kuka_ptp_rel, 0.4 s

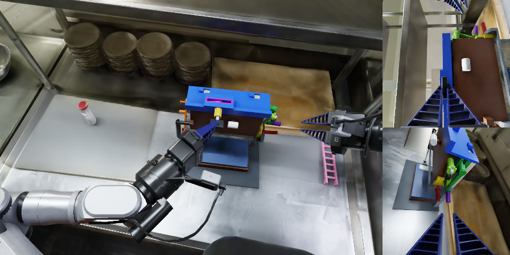R joints -77 -75 59 -69 38 -63 -10, 524 -181 222, 27 81 -53, 89 0 45, 19. L joints -43 74 -48 -144 -21 46 90, 444 57 283, 81 -58 -1, 0 0 -100, 9. Camera 95 54 851, 50 10 -86, 19 -98 0

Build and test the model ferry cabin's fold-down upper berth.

R: GRIP(18.8)
L: PTP_REL {A1 10.44, A2 -8.00, A3 4.15, A4 3.70, A5 -15.48, A6 -4.66, A7 -11.01}
L: GRIP(0.0)
